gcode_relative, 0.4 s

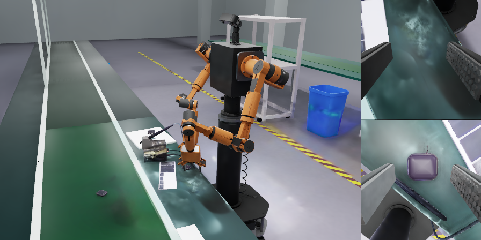R 328 102 46, 21 17 -96, 64 -77 0, 65. L 406 376 142, -26 -48 -84, -88 47 0, 65. Camera 938 1681 912, -32 -88 -34, -94 34 0

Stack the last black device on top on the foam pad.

T1 G91 G1 X6.4 Y3.8 Z-29.6 A-0.1 B-0.1 C-0.7 S67.1
T2 G91 G1 X0.0 Y0.0 Z0.0 A0.0 B0.0 C0.0 S66.7
